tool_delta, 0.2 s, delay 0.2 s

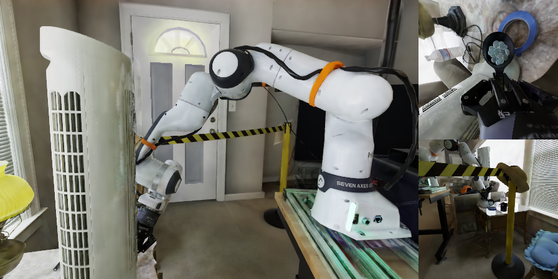R -271 485 588, -40 77 -50, 65 62 43, 23. Camera 599, 0 16 99, 100 1 0

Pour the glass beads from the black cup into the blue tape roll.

R509493501501501500477
